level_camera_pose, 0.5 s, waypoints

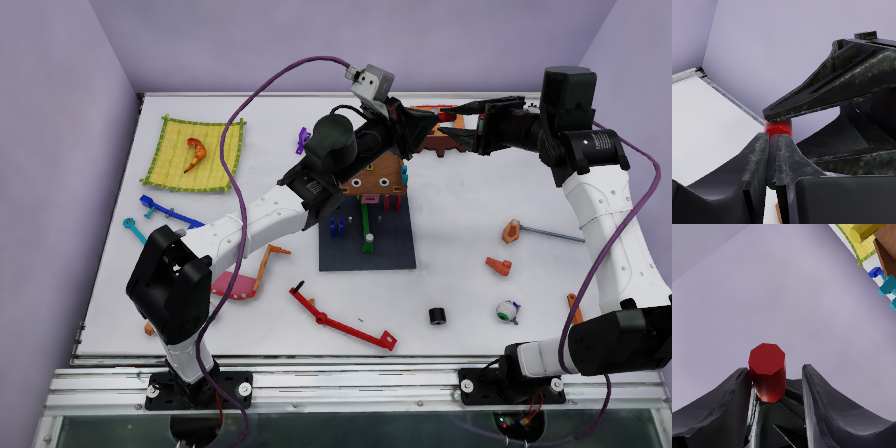R 198 597 539, -59 47 65, -2 80 -60, 27. L 161 583 530, 77 -20 60, 50 -39 -78, 7. Camera 954, 1 87 49, 100 -1 0
R549649385441547565498580440027 L540646382577480560550461422007

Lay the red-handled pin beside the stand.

R549649385441547565498580440028 L540646382577480560550461423000
